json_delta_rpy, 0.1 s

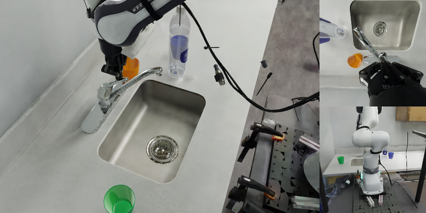R 669 -29 147, -2 0 -100, 0 100 0, 1. Camera 319 475 733, 24 -58 -77, -92 -39 0

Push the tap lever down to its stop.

{"arm": {"position": {"x": 0.6, "y": 0.1, "z": 0.2}, "rotation": {"roll": 0.0, "pitch": -0.2, "yaw": 0.0}, "grip": 0.00}}
